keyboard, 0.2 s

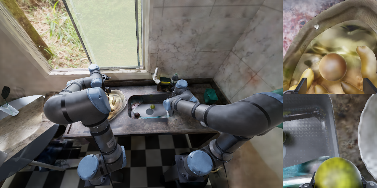R 286 881 596, 1 100 8, 99 0 -10, 62. L -358 824 685, 0 100 0, 97 0 -22, 88. Camera 1060, -1 77 64, 100 1 0

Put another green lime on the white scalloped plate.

R> d15 r13 s10 x41
